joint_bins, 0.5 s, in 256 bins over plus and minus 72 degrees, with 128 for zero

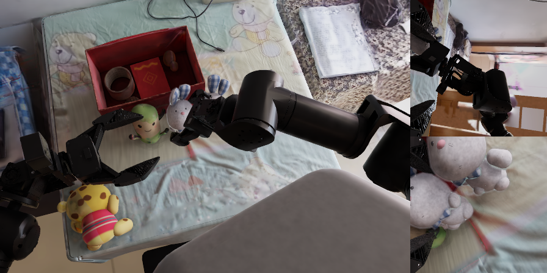R joints -45 -23 59 -100 124 -67 21, 478 25 68, 43 36 -83, -76 64 -12, 92. L joints 1 55 -19 -110 45 -2 -53, 374 87 261, 16 -98 -9, -99 -16 4, 92. Camera 150 38 868, 31 -8 -95, -25 -97 0

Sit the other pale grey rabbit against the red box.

130 124 122 118 120 120 134 255 135 134 134 131 133 122 123 255
